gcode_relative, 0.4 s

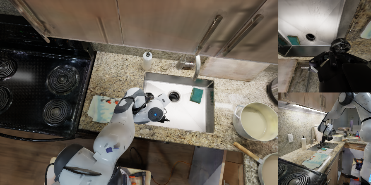R 588 -319 79, 46 -2 -89, 4 100 0, 6. Camera 294 -253 1131, 30 3 -95, 12 -99 0

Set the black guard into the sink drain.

G91 G1 X21.8 Y-87.5 Z-22.5 A-0.1 B0.1 C-18.2 S0.4
